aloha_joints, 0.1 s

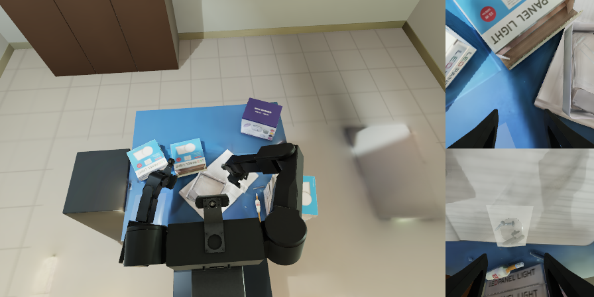R joints -67 19 119 -75 -86 -15 72, 383 -147 48, -24 -29 -93, 75 -67 1, 57. L joints 6 -22 -9 102 26 -14 -78, 397 216 125, 38 -20 -90, -46 -89 0, 45. Camera -139 -20 1330, 50 -3 -87, -7 -100 -1
[0.108, -0.377, -0.161, 1.772, 0.459, -0.240, -1.369, 0.45, -1.172, 0.324, 2.071, -1.300, -1.504, -0.260, 1.249, 0.57]

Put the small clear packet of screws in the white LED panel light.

[0.108, -0.377, -0.161, 1.772, 0.459, -0.240, -1.369, 0.46, -1.107, 0.299, 2.052, -1.216, -1.481, -0.226, 1.232, 0.58]
